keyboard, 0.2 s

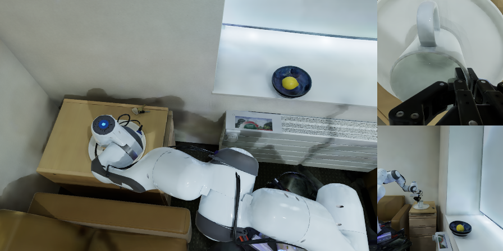R -336 1034 410, -20 97 15, -46 4 -89, 7. Camera 1321, -1 89 45, 100 1 0

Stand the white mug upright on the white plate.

> f5 x7
